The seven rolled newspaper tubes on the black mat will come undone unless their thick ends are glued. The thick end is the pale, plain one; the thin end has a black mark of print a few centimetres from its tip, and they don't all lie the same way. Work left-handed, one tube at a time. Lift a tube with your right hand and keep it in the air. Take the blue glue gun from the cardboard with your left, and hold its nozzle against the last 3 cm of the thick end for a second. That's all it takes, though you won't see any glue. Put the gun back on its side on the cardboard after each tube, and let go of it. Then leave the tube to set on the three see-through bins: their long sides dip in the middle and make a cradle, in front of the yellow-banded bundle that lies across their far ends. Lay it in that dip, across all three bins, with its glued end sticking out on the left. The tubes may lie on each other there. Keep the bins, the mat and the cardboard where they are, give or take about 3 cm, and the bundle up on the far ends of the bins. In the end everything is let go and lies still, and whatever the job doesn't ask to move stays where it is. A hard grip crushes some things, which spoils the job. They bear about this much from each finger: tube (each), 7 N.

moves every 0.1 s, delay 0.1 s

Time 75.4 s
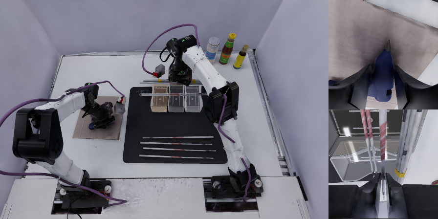C562 R525687386495600508502493600006 L428712347528596506529498404036

R502513495495498498500 L504501501501499495490
R502514495495499498500 L504500501501499495490
R503512494495499498500 L504500501501499495490
R502519495495499498500 L504500501500499495518
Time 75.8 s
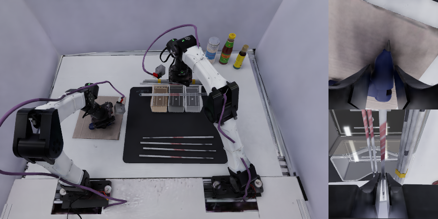C562 R525687385496600507501493600006 L429713347529596507529498404036

R502525495494499497500 L504500501500499495518
R502529495493499497500 L504500500500500496518
R500529498495499498500 L503500500
R500528499495499498500 L499488498
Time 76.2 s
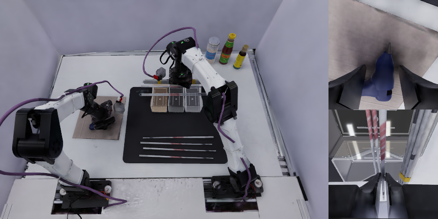C562 R526691384498600503501497600006 L429712347532594508529498404053

R500526499496499499500 L496475497
R499522501497499499500 L494470497
R499519500497499499500 L494465499
R499515500 L495464500
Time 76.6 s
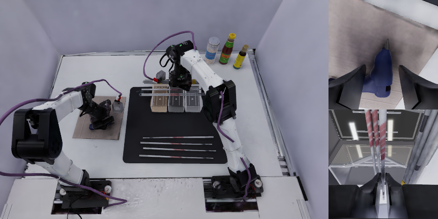C562 R526695384499600501501500600006 L429710347533594507530496405053

R500514500 L495466498
R499511500 L496473498
R499509500 L497480498
R499509500 L499485498
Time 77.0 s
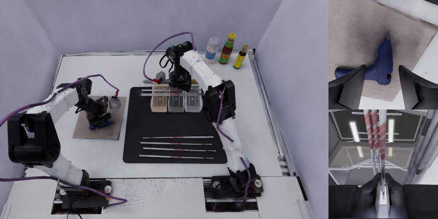C562 R526697384500600500501500600006 L427704347534594507529497404053

R499509500 L499487499
R499509500 L499487501
R499506500 L499487502
R500503500 L499488502
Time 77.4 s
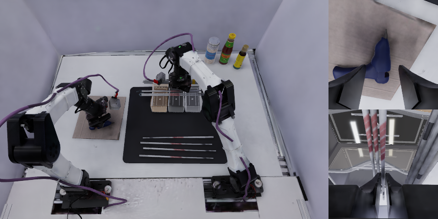C562 R526699384500600499501501600006 L427703346534594506529495404053

L499491502
L499497500
hold
hold
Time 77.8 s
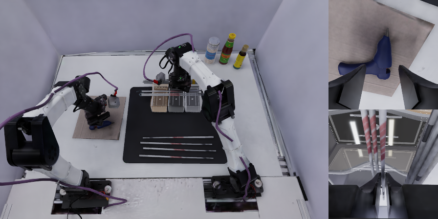C562 R526699384500600499500501600006 L427700347534594508529497404053

hold
hold
hold
hold
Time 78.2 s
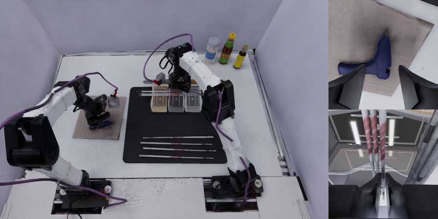C562 R526699384500600498500502600006 L427700347534594508529497404053

hold
R500499499500500500513
R500499499500500500513
R499499500500500500511
R499498501
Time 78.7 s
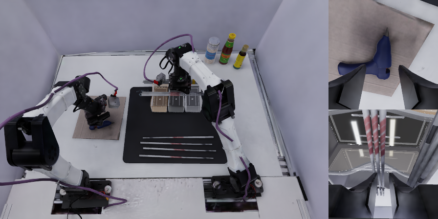C562 R526700384500600498500502600018 L427700347534594508529497404053

R498484495
R497470490
R485465475
R474463459
R462471444
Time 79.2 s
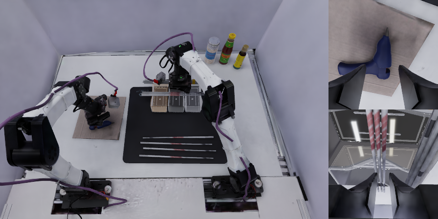C562 R526697382500600497500503600019 L427700347533594508529497404053

R453474438
R451480442504502502500
R453486447505503502500
R460494448504505502500
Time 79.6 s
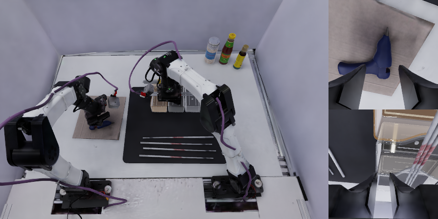C562 R513692363503600495496505600019 L427700347533594508529498404053

R465499446504505502500
R475507444504505503500
R482513444505505504500
R488514452506505505500
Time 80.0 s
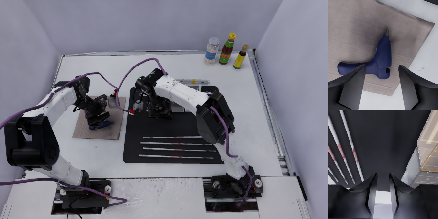C562 R504697344506600494495506600019 L427700347533594507529497404053

R488513461507505506500
R487508475507505506500
R487505483506504506500
R488499492505504506500
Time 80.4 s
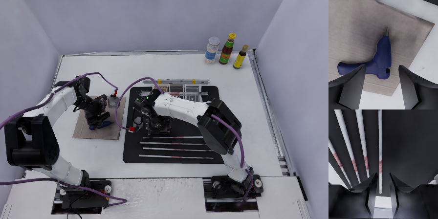C562 R504704330506600495497506600019 L427700347533594507529497404053

R491495497505503505500
R493491499504502504500
R494489499504502504500
R495489498503501503500
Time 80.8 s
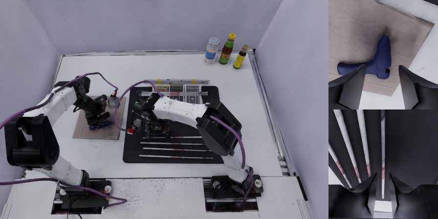C562 R503705330505600496499504600019 L427700347533594507529497404053

R495489498503501503500
R496490499503501502500
R498494499
hold
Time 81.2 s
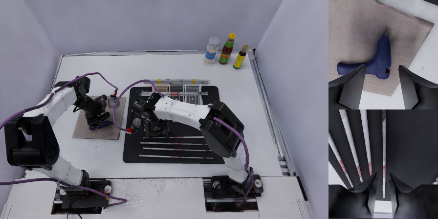C562 R501703329502600498499502600019 L427700347533594507529497404053

hold
R501502501
R501501501
R501501501
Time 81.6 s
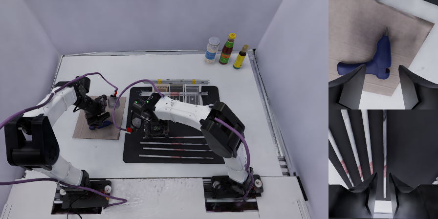C562 R501702329501600499500501600019 L427700347533594507529497404053

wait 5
R500512501 L503508501500499501500
R499522502 L506515503500498501500
R499522501 L506515503
R498525502 L504515505501497500500
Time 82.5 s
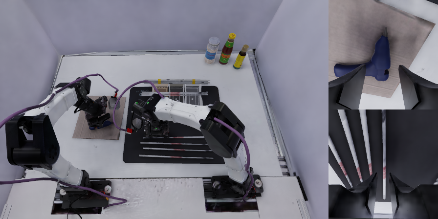C562 R501704329501600499500501600019 L427703346533594506530496405053

R498526502 L504513507503497500500
R499528501 L503513507503497500500
R500525500 L504511506502497500500
R500518501 L503509506502498500500
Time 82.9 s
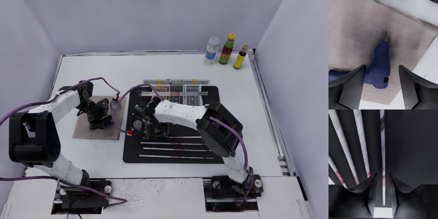C562 R501709329501600499500501600019 L427708346532594506532496405053

R499513501 L502507506
R500510500 L502508504
R501510499 L501508504
R502510499 L501509503
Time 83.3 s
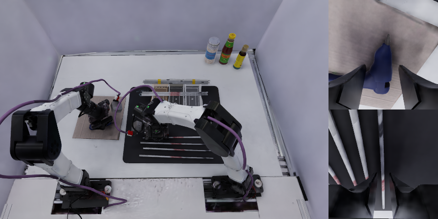C562 R501711329500600500500500600019 L427710346532594507532496405053

R503509499 L501508504
R502508499 L502505504
R502506499 L503502505
R501502500 L503501504
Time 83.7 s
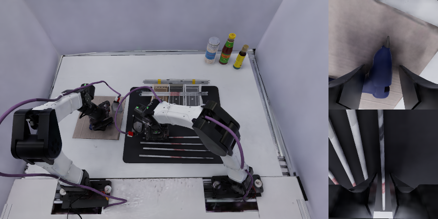C562 R501713329501600499500501600019 L427712346532594507532496405053

L502501503
L502501503
L502501503
L502501502
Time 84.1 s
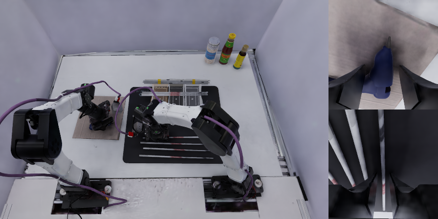C562 R501713329502600499500501600019 L427712346532594508532497405053

L502501502
hold
hold
hold
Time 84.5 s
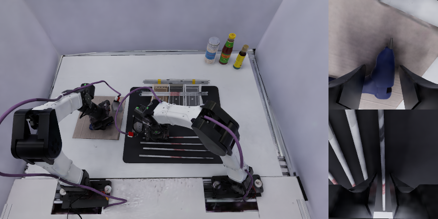C562 R501713329502600499500501600019 L427712347532594509533498406053

hold
R500499500500500501488
R500499500500500501488
R500499500500500501492
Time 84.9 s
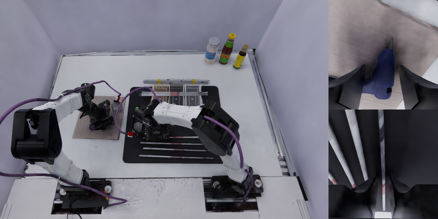C562 R501714329502600499500501600011 L427712347532594509533498406053

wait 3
R500486499
R500473499
R499452499 L500500499500500500460
R497431500 L500500500500500500460
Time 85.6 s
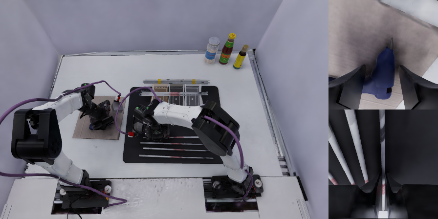C562 R502712329503600499500501600006 L427713348532594510533498406048

R495417502 L500500498499500500460
R500414499 L500500495498500500463
R511437501498518498500 L500500495498500500463
R521461504496536497500 L500500496499500500463
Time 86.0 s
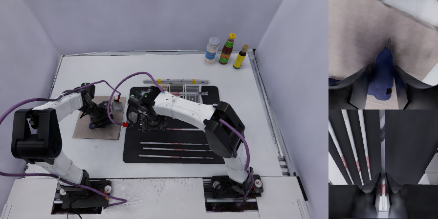C562 R498692332498600502500498600006 L427713348532594511533499406037

R528479510495557496500 L500500496
R529486516496570497500 L500500496
R523487519498578499500 L500500496
R519490519498581499500 L500500496
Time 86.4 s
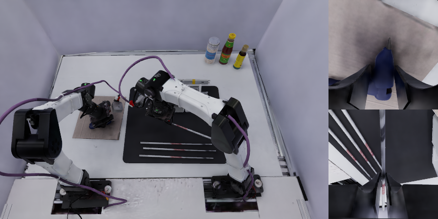C562 R506685336500600501547499589006 L427713348532594511533499406037

R517493519498582499500 L500500497
R516494521499583499500 L500500497
R515497522499584500500 L500485497
R515499523499584500500 L500470497
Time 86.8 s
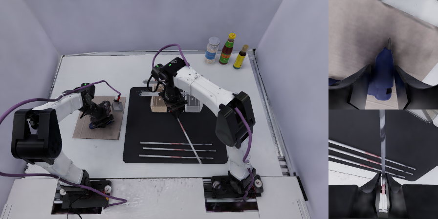C562 R513683343501600500595499531006 L427713348532594511533499406037

R515502522499584500500 L509453495497491501490
R515503523500584500500 L518437501499482502490
R513501524502584500500 L534433506501470505490
R512500527504584501500 L544438503500461506490
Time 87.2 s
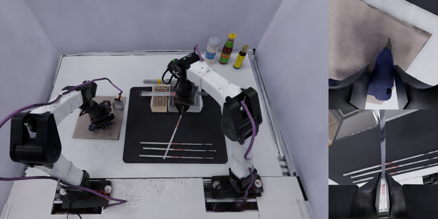C562 R520687348503600495589495455006 L431704344530595505539493408037

R510499527505578501500 L549449498497454507490
R509500526505572501500 L550455497496449507490
R506498523504558501500 L550456499497446507490
R505498520504548501500 L552458500498445507490
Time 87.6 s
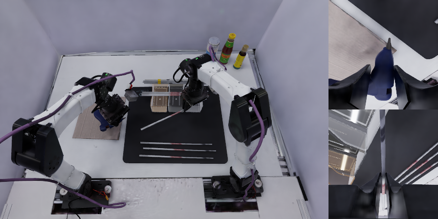C562 R524689354502600496539496408006 L448691340520598507567492426037

R503495515503532501500 L553462501497444507490
R502494510503520501500 L554464502497444508490
R501492507502512501500 L541475514498449507490
R501492505502507501500 L527486524499455506490
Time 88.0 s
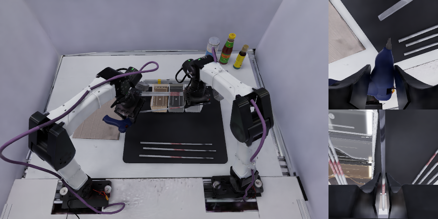C562 R524691358501600497511497401006 L467682338508599507593495463037

R502492504502505501500 L510495528500467504490
R502492503502504501500 L499498529502477503490
R502492503502503501500 L496495526505486501490
R500494502 L496492525507491500490
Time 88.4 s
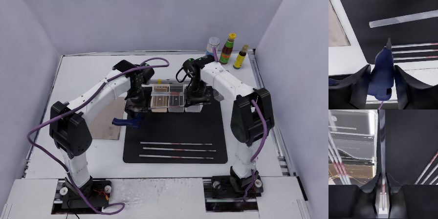C562 R525690358501600498507498400006 L473684342500600502600500490037

R500497501 L498489522508495499490
L499489520508496499490
L499489519507497499490
L499489518507497499490
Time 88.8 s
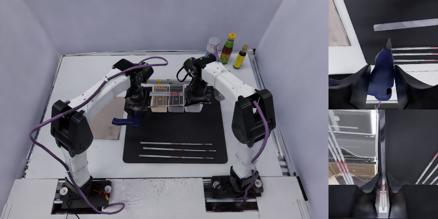C562 R525689359500600499505499400006 L472684343499600502600501494037

L499489519507497499490
L499489518507497499490
L499491516507498499490
L499495510504499500490
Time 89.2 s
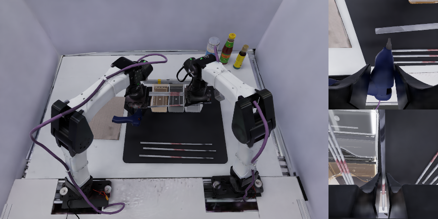C562 R525689359500600499505499400006 L472682346500600505600500496037

L500498505
L501498503
L501499502
hold
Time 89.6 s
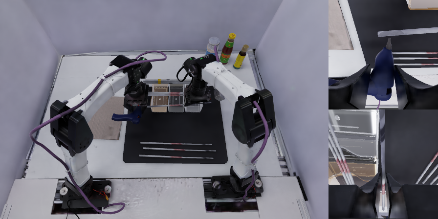C562 R525688359500600499505499400006 L472681347499600508600501496037

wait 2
L500505499
L500509499
L499512498499500501490
L499514497
L499513497
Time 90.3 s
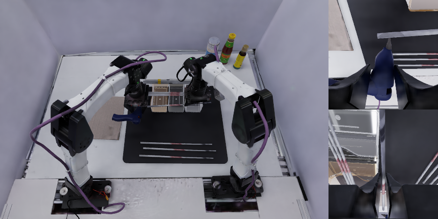C562 R525688359500600499505499400006 L472682347499600508600501496037

L499512498498500501490
L499510498
L499509497
L499508497
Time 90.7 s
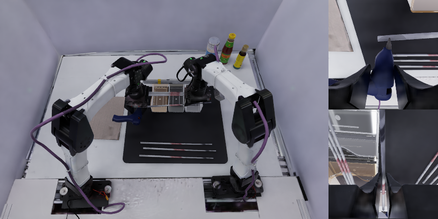C562 R525688359500600499505499400006 L472684347499600507600502496037

L499507497
L499507497
L499507496
L499508496
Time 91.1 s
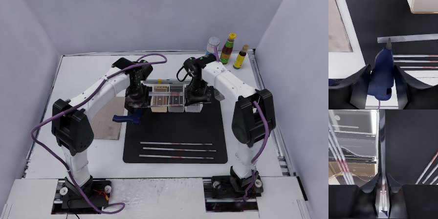C562 R525688359500600499505499400006 L472685347499600507600502496037

L499506496
L501504498
L500504498
L500503497
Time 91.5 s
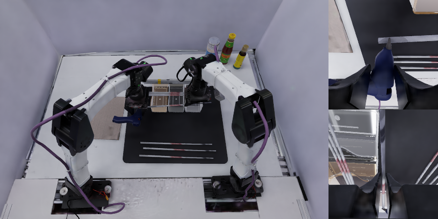C562 R525688359500600499505499400006 L472686347498600506600502496037

L500503497
L500502497
L500502497
L500501497
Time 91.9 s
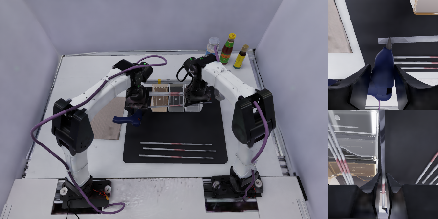C562 R525688359500600499505499400006 L471687347498600506600502497037

L501500498
L501498499
L501498499
L501498499
L501498499
L501498499
L501498499
L501498499
L501498500
L500498500
L500498500
L500498500
L500498500
hold
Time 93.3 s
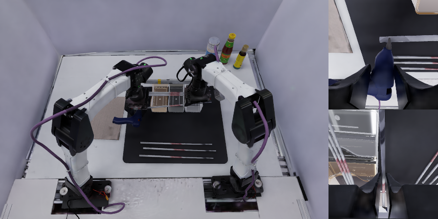C562 R525688359500600499505499400006 L471688346498600505600502497037

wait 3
L501489498502500499490
L501478496504500497490
L500478483505508496490
L498481472506517496490
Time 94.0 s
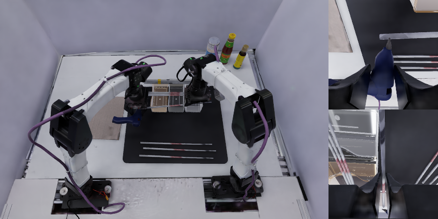C562 R525688359500600499505499400006 L471685346500600508600501497037

L481498472505528496490
L467511483506536496490
R500500506500501500500 L456521503507541495490
R499499511500502501500 L450524519508543494490
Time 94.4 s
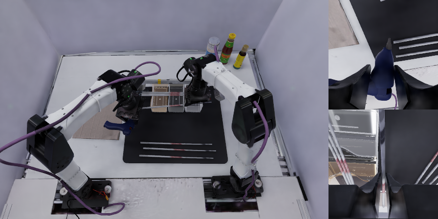C562 R525688359500600499505499400006 L464683335505599511597498474037

R500499520501503502500 L452523528509547493490
R501500523500503503500 L454524529510550493490
R501499525500504504500 L455524527510551493490
R500499525500503504500 L456524526510552492490
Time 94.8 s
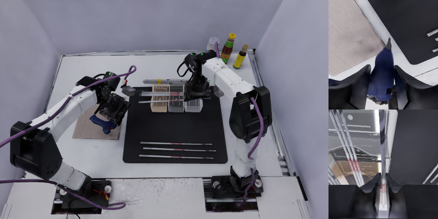C562 R525688366498600501502501400006 L446690339514598511581495442037

R500500524500502503500 L459528525511552492490
R500500524 L463534523511553491490
R500503519 L477541517508543493490
R500505514 L490544513505533494490
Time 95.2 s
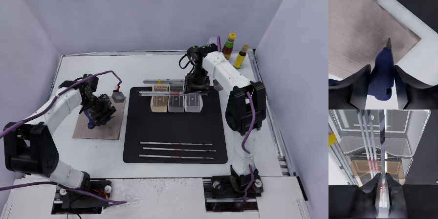C562 R525688376495600504498504400006 L431697344525596511551497414037

R501508503497498499500 L501540510504522495490
R501508498497498500500 L505533509503514495490
R501505496 L504525509503508495490
R501503496 L504521508502505496490
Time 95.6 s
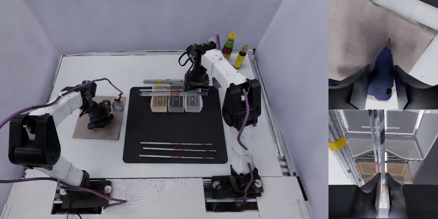C562 R525690379495600503499503400006 L429707345529596508533498405037

R501503496 L503518506500503496490
R501503496 L503516504499502496490
R501503496 L503514503499502496490
R501503496 L503512501498502496490
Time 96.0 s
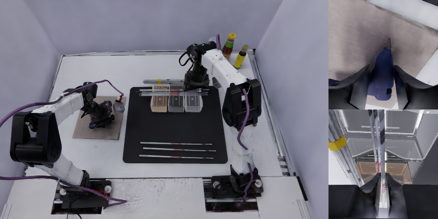C562 R525690379494600503499503400006 L429710347529595510531500405037

R501503496 L503511500498501496490
R501503496 L503510500498501497490
R501503496 L503510499498501497490
R501502498 L502510499497501497490
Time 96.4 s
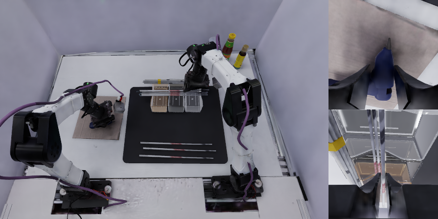C562 R525690379494600502500502400006 L429710347529595510530501405037

R501506499 L502509498497501497517
R500511500500500499500 L501505499498501498517
R500516500499500499500 L501501501500501498517
R498517504 L500500502
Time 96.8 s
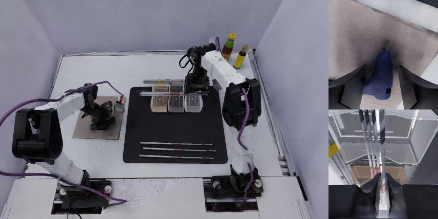C562 R526693377496600498500498400006 L430712347532594507530497405052

R497516506 L498488501
R497515507502500500500 L496475499
R497511507 L495470499
R497508508 L495465499
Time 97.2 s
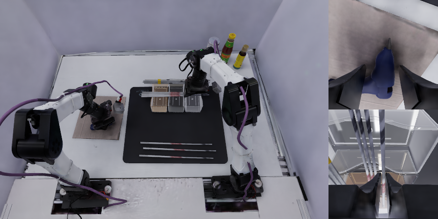C562 R526697376496600497500497400006 L429711347533594507529497404053

R497506507 L496466497
R497504506 L496467495
R497503506 L497474495
R497502505 L499481495
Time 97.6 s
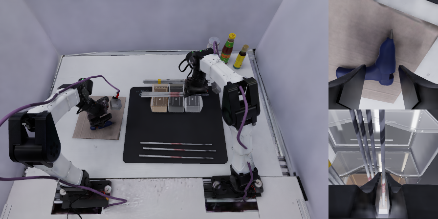C562 R526699377496600497500497400006 L427704348533594508529498404053

R497502505 L500486496
R497502505 L500488497
R498502504 L500488498
R498502503 L500487499
